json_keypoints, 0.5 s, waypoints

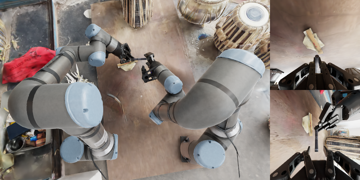R 509 -35 88, 71 39 -59, 55 21 81, 54. L 520 56 66, -5 -58 -82, 100 -8 -1, 15. Camera 82 -3 968, 26 4 -97, 3 -100 -3
{"right": {"points": [423.8, -81.8, 158.4, 488.7, -43.2, 58.1, 529.7, -27.7, 117.9]}, "left": {"points": [526.1, 125.0, 164.2, 537.3, 54.5, 66.2, 502.7, 57.2, 66.4]}}

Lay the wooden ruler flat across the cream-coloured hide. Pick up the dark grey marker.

{"right": {"points": [419.8, -89.9, 155.8, 489.3, -49.1, 59.5, 527.2, -34.6, 121.5]}, "left": {"points": [526.4, 112.2, 168.6, 530.7, 42.1, 70.7, 510.4, 43.7, 70.8]}}
